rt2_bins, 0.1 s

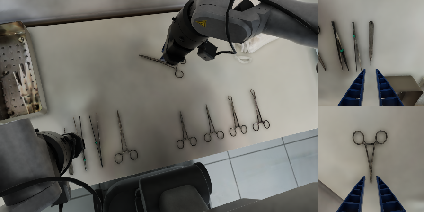R 439 -22 58, 7 14 -99, -90 44 0, 23. L 241 299 78, 13 0 -99, -2 100 -1, 21. Camera 191 172 703, 14 -22 -97, -23 -96 18

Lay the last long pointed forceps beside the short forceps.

0 128 129 121 128 128 128 195 128 128 128 128 128 128 199
